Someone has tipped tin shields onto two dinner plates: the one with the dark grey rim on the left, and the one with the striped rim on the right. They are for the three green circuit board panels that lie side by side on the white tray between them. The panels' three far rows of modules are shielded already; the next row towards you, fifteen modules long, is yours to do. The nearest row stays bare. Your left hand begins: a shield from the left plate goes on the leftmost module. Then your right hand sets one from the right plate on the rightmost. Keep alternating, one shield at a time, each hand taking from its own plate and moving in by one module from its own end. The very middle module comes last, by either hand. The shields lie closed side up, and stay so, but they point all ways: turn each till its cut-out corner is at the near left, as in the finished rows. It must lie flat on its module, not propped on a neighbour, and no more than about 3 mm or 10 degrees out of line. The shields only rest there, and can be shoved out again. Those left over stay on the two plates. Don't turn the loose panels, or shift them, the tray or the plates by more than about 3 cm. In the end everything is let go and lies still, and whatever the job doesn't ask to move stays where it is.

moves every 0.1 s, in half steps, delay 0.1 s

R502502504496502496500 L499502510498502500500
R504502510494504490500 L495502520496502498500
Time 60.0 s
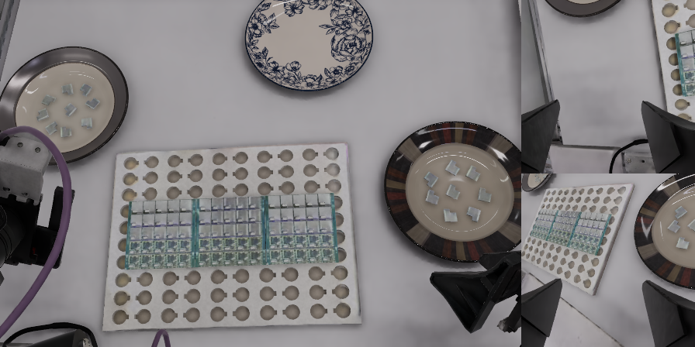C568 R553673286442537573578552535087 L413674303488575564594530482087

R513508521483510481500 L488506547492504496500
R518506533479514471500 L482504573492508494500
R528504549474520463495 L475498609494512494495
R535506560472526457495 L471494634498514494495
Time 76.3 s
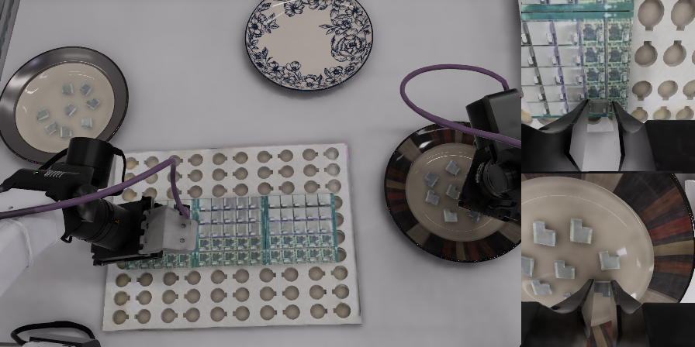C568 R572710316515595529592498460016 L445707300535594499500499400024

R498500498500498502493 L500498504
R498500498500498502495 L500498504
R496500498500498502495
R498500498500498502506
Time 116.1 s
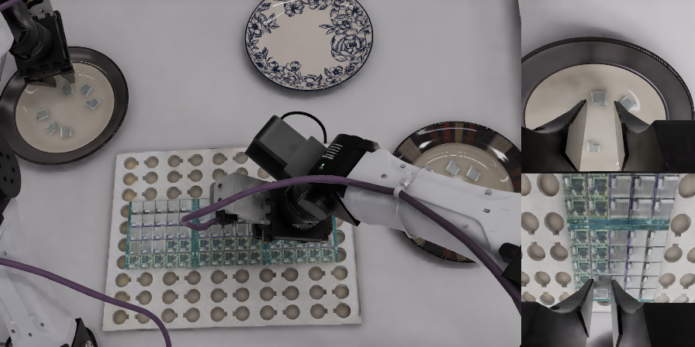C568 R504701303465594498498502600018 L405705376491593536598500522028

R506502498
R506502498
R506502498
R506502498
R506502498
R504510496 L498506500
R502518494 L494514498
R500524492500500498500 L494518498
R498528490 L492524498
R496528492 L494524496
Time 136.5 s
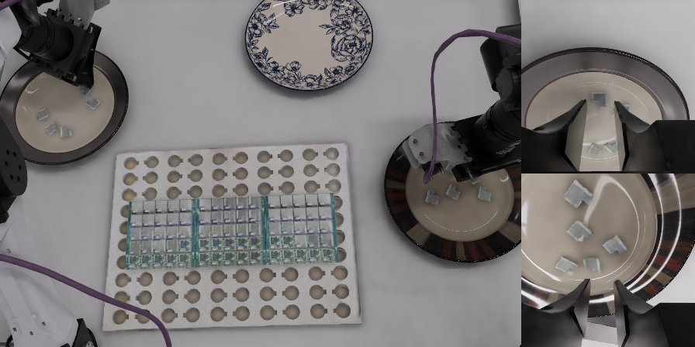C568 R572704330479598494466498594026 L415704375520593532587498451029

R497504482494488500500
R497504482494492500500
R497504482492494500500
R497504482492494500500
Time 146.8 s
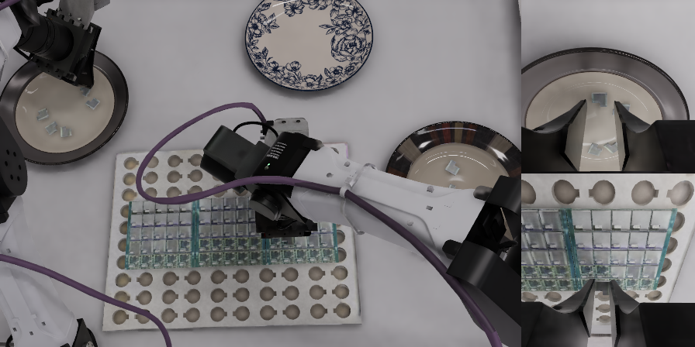C568 R500701306501597524600499501016 L415704375520593532587499451029

R498506498
R498506498
R500506498
R502506496
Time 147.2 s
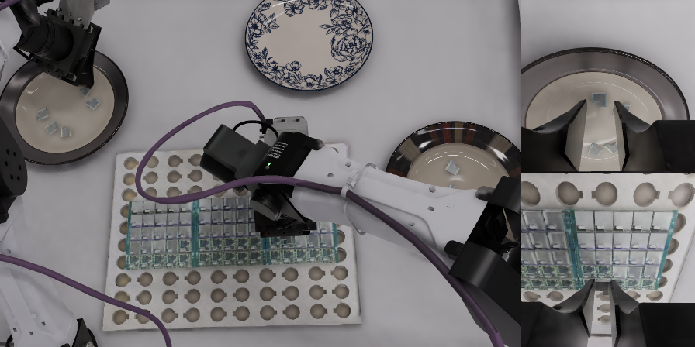C568 R500701306500597525600500501016 L415704375520593532587499451029

R502506496
R502506496
R504506496
R504514494 L498508500
R502522494 L494514500
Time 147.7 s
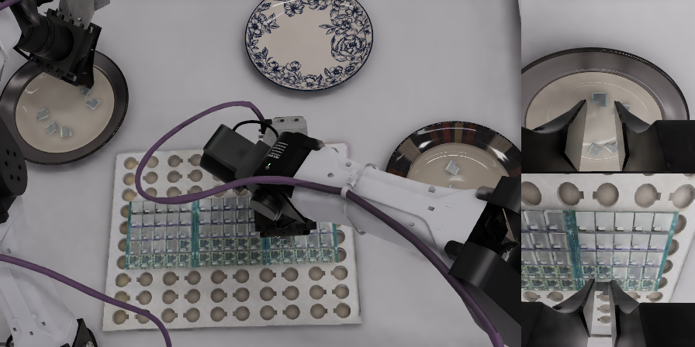C568 R500701306500597525600500502016 L415704375520593532587499451029

R500526496498500502500 L494520500
R498526498 L494524498
R496526498 L496526498
R494522498 L496524498
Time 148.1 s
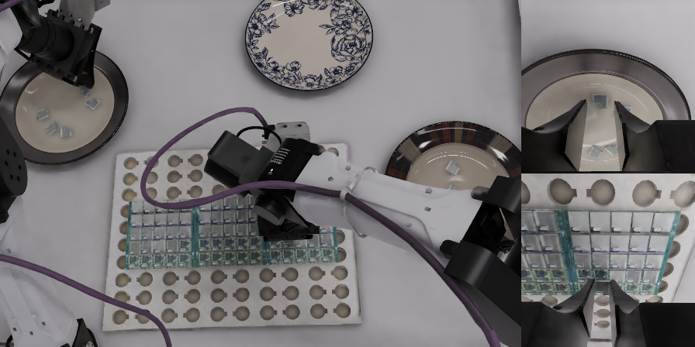C568 R501704305500597524600499502016 L415705375519593533587499451029

R492516500 L496522498
R496516500 L496520498
R498514498 L496520498
R500514496 L496520498
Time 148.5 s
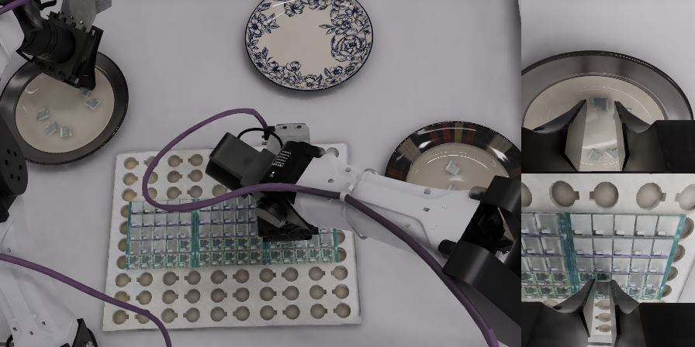C568 R500705306499597525600501502016 L415706375519592533587499451029

R500514496 L496522496
R500514496 L496524496
R500512496 L496522496
R500512498 L496518496
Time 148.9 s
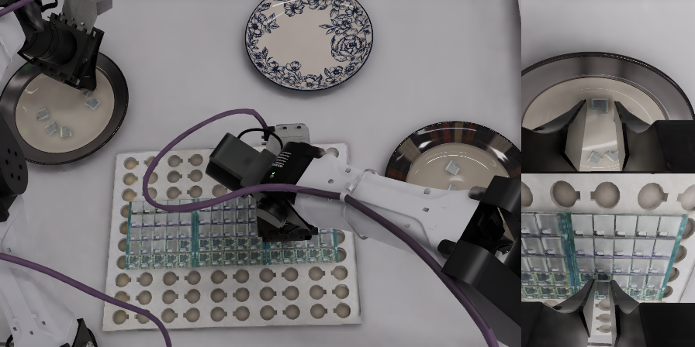C568 R500705306498597525600501502016 L415707375519592533587499451029

R502510498 L496516496
R502508500 L496514496
L496512498
L496512496
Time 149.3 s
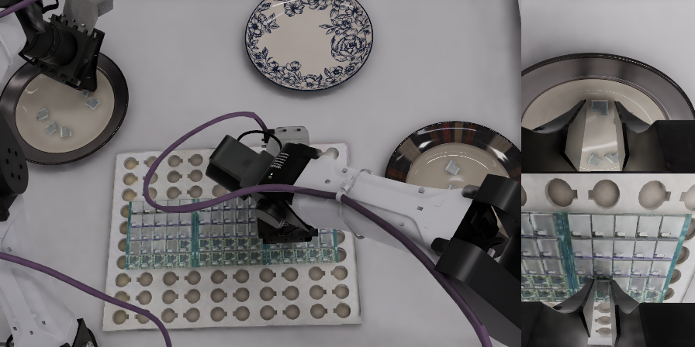C568 R500707305499597524600500502016 L415708375519593533587499451029

L496510498
L496504498
hold
L496502500
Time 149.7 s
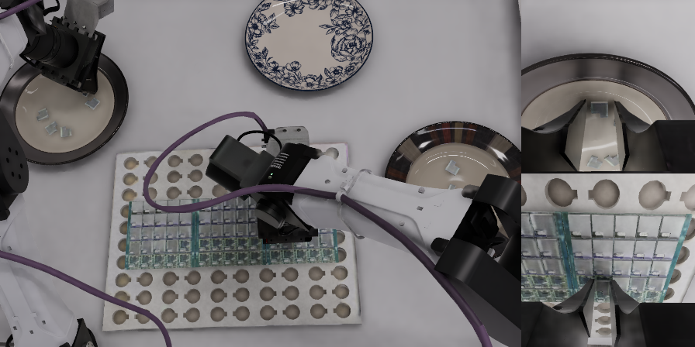C568 R500707305499597524600500502016 L415709375520593532587499451029

hold
hold
hold
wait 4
R498498500500500502514 L500500500500498500495
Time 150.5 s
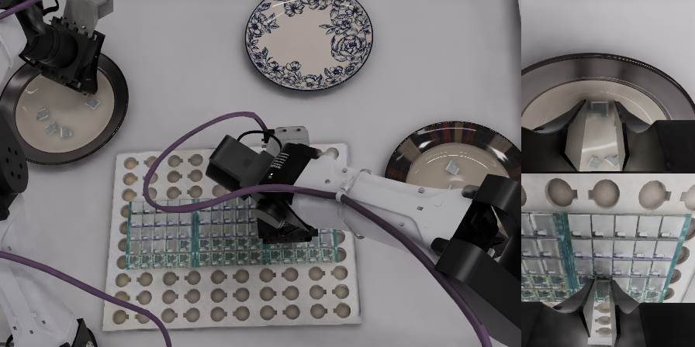C568 R500707305499597524600500502016 L415709375520593532587498451029

R498498500500500502506 L500498500500500500495
L500500500500500500492
L504498498500500500492
L506500498498500500492
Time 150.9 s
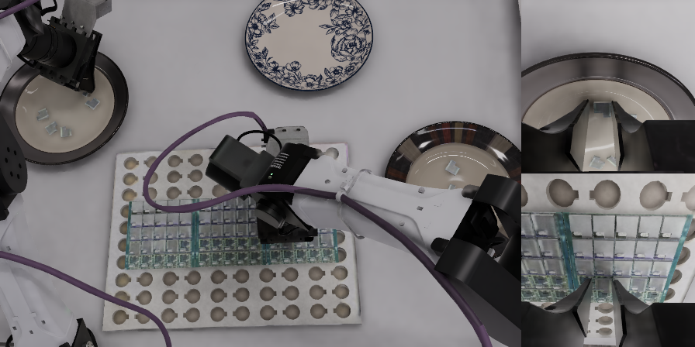C568 R500707305499597524600501502022 L414709376520592533587499451021

L508500496498500498492
L510498496498500498492
L510500496498502498495
L510500494498502498495
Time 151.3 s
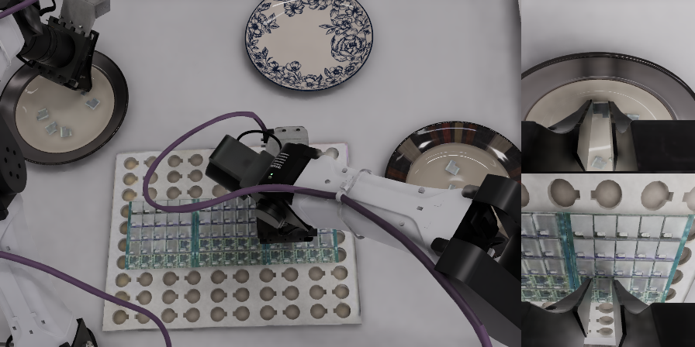C568 R500707305498597524600501502022 L413709376519592533587499451016

L510498496498502498506
L508500494
L506498494
L504500494
L504498494
L504500494
L504498496
L504498496
L504498496
L504500496
L504498498
L502498498
L502498498
L502498498
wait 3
R496484502502500504500 L502480502504500500500
R494470504504500508500 L500462506508500502500
R492454506507500512500 L500438510514498503500
R490446508509500514500 L497414518520498505500
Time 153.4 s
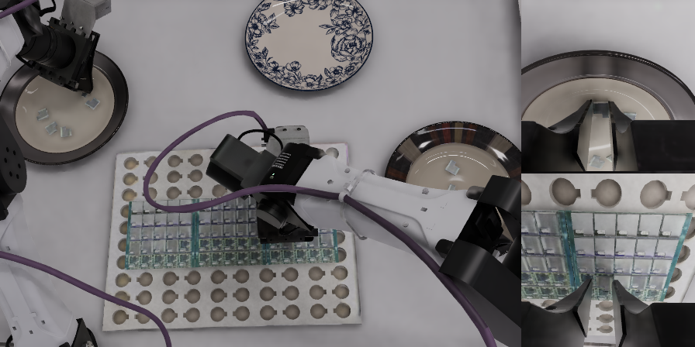C568 R499704305496597525600503502022 L414709374521593531587496451016

R507446512509490512500 L503388514528492507500
R523450515508480508500 L511368511534486508500
R557460519508464500500 L529374483532476508500
R578466528508450496500 L542384468530468506500
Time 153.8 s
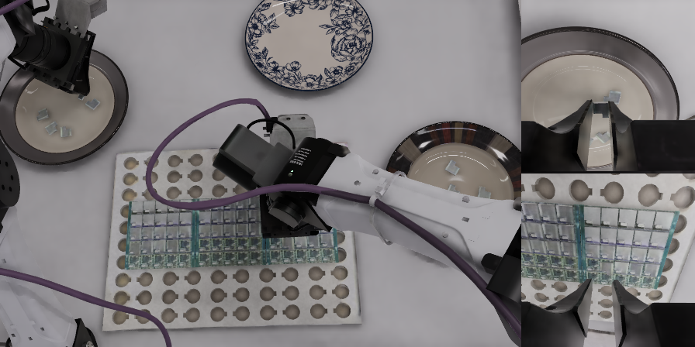C568 R502696306489595529599509509022 L417699368521592534588497453016

R604480531505434490505 L555414445524458507500
R618490532503422486505 L559436433520450505500
R632504531501412484507 L564458419516444505500
R640512529499406484500 L570470410514442505500
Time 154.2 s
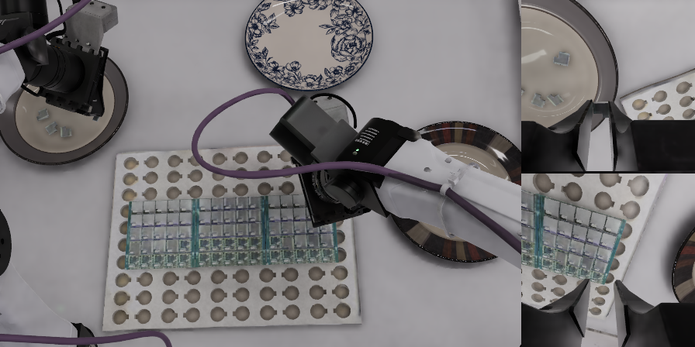C568 R521692310487596526593503536027 L430692349516593534594496466016

R644522529497404486505 L572480410516442505500
R642528531495402488500 L574490410518444505500
R636536531496404492500 L572500416518448505500
R632542529494406494500 L572508422516452505500
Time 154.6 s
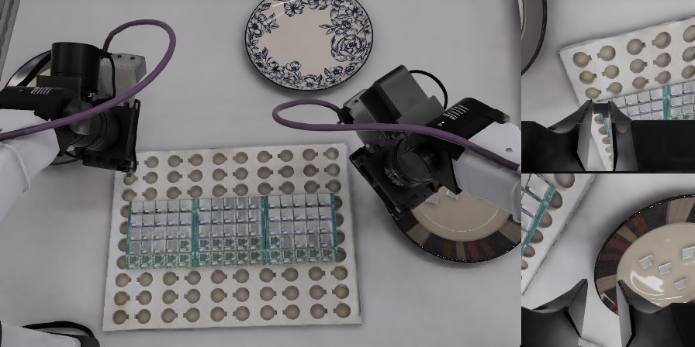C568 R546695315485597518574499567032 L445694324510595530598495483016

R619542524494414498500 L567516435516458507500
R607538523496418500500 L561524441514462507500
R585538516496430502500 L550524455514468507500
R569542509494438502500 L541518470516472507500
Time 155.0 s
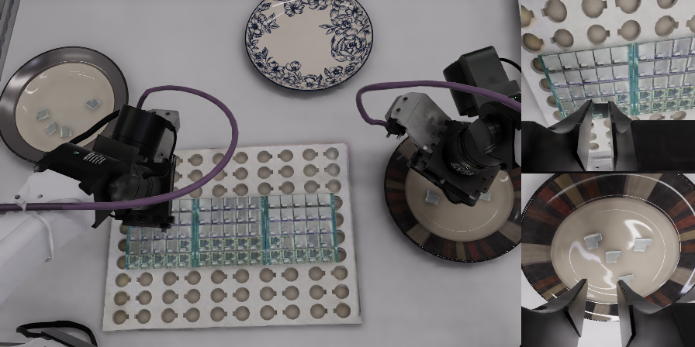C568 R565699320483598513549497587032 L456700306503597526600499491016

R542540500492454502500 L526506499520476505500
R522538495490466502500 L515498517522480503500
R504530492490478502500 L504490534524482501500
R498524492490486504500 L502486542524486501500
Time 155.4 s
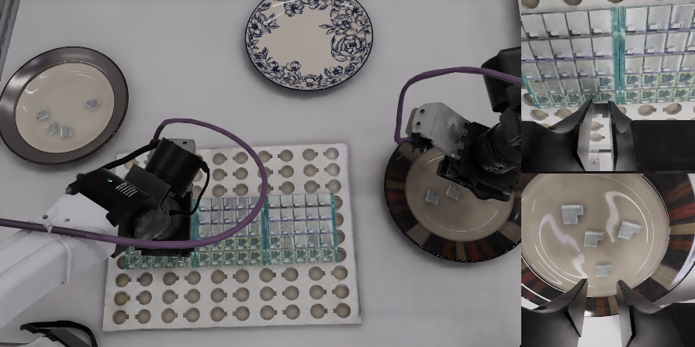C568 R572702321482598509533497595032 L459703300500597524600501497016

R496522492490492504500 L502484544524490501500
R496520490490494504500 L504484544524492501500
R496520490490496504500 L504484544524492501500
R496520490490498504500 L504484544524492501500
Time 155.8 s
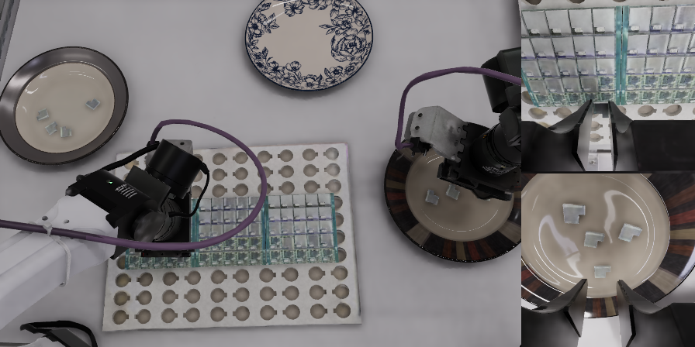C568 R572702321481598509530497595032 L459703300499597524600501498016

R498518492490500504500 L504486542524494501500
R498510494494500502500 L504488536520496499500
L503492526514496499500
R498496498 L503496514506498500500
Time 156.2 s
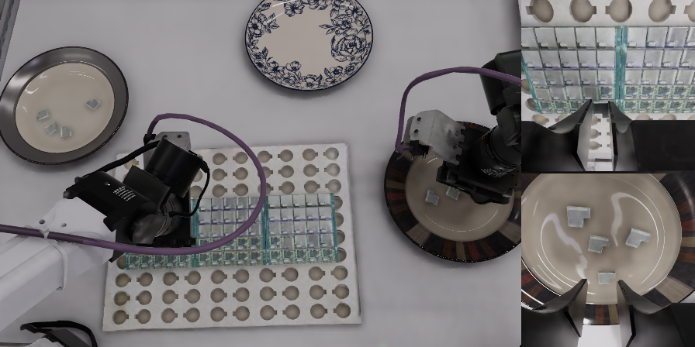C568 R571705320480598505529501596032 L459701304498595533600501501016

R500496500 L500500506
hold
R500496500
R500496502
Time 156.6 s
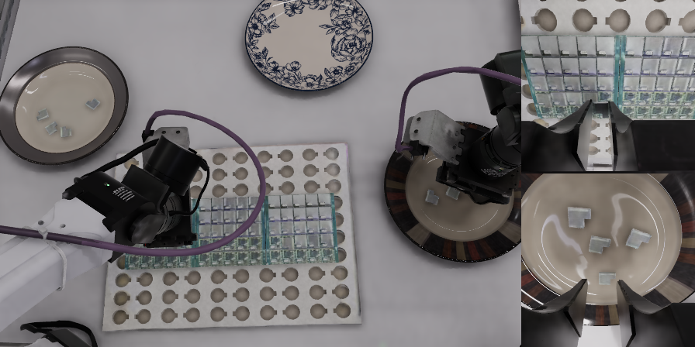C568 R571705320479598504529502596032 L460701305498594535600501502016

R500496502
R500496504
R500496504
R500496504
R498484508506500500500 L496494498500502498500
R499472512510500501500 L492488500502502498500
R497464514514500501500 L478482501504504496500
R495458516518500501500 L462478502506504496500
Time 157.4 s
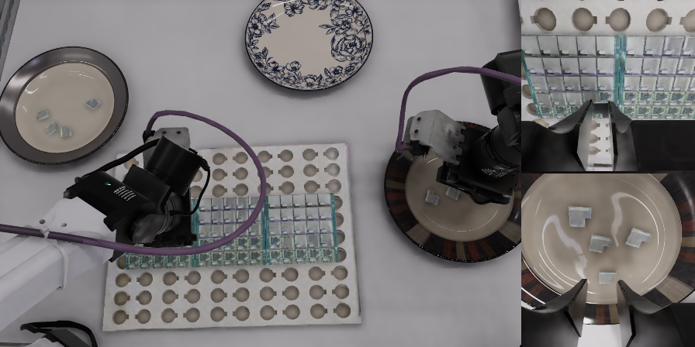C568 R571703320479598506529500596032 L459701305498594535600501502016

R474462507514496501500 L444478499504504498500
R456470498508494500500 L433486489500508500500
R423478480500488498495 L425498480494508504500
R396482467496484494495 L421504474492510504500
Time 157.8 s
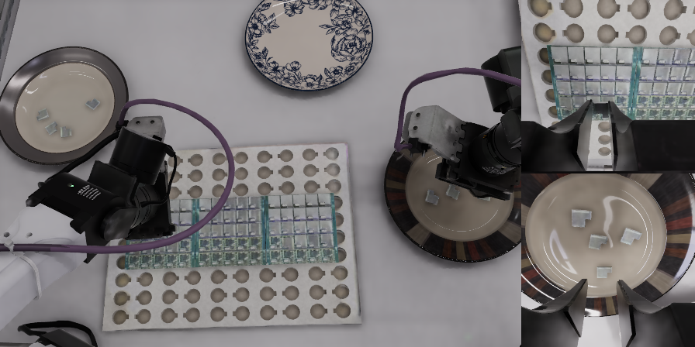C568 R566699320478597509524496597031 L450697308499592539600499504016

R374480456494482492492 L424506472490510504500
R361482451491484488492 L427508474490510502500
R353492447491486484492 L437508473490510500500
R349506443489488481492 L445510475490510500500
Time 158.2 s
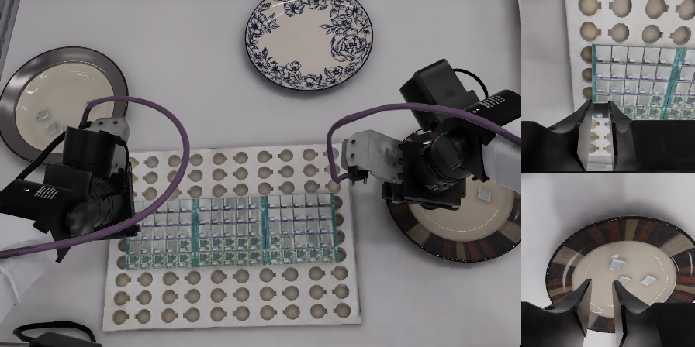C568 R543696312479598503507499600020 L438696308497593538600501506016

R351520441491492480492 L463510476492510500500
R355524445495496482492 L477508477494510498500
R365526453499502484494 L489508479494510498500
R372526460503506486495 L495506480496508498500
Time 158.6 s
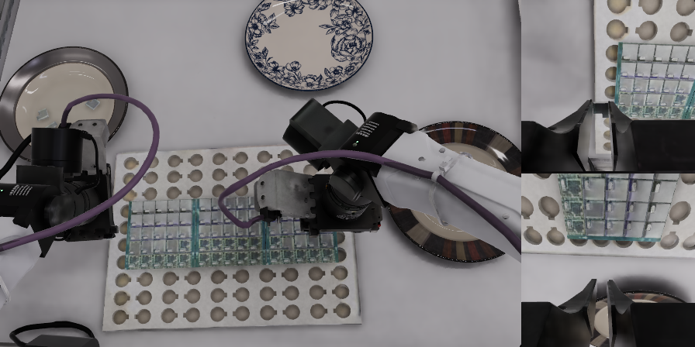C568 R518699303485599496495503600009 L433697307497593536600502504016

R392526469503510488495 L501506480496506498500
R411526474503510488495 L501506482496504498500
R447522485503512490500 L503506482
R472516493506512492500 L503506482
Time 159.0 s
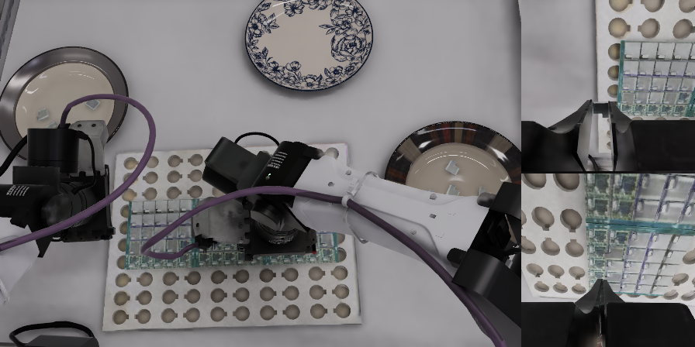C568 R501702298488599495494504600000 L432697307497593535600502503016

R494512498506510492500 L501506484
R496506504506508494500 L501504490
R496506504504506496506 L500502496
R496506502504506496500
